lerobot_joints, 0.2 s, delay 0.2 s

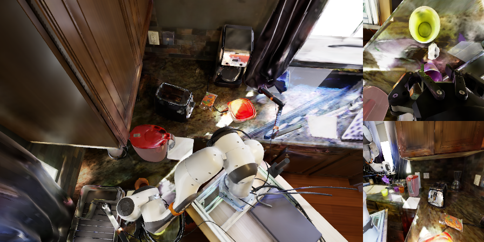R joints 35 4 36 -126 -5 130 69, 179 511 122, 0 0 -100, -10 100 0, 60. Camera -40 417 1392, 35 -29 -89, -63 -77 0
{"j1.pos": 34.9, "j2.pos": 4.3, "j3.pos": 36.3, "j4.pos": -125.7, "j5.pos": -5.3, "j6.pos": 129.7, "j7.pos": 69.0, "grip.pos": 68}

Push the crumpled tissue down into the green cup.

{"j1.pos": 36.7, "j2.pos": 11.2, "j3.pos": 37.1, "j4.pos": -128.2, "j5.pos": -12.9, "j6.pos": 137.3, "j7.pos": 70.9, "grip.pos": 67}
